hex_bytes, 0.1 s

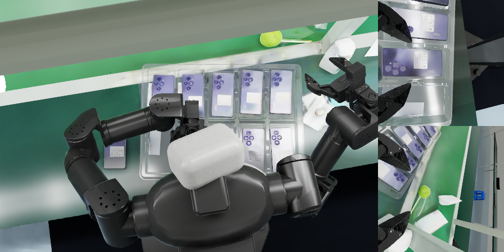R 413 1478 444, -45 58 68, 84 2 54, 92. L 11 1656 204, 0 97 -26, -100 0 0, 92. Camera 1700, 0 99 16, 100 0 0

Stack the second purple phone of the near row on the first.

8008008008008008000007F380884D800800800006
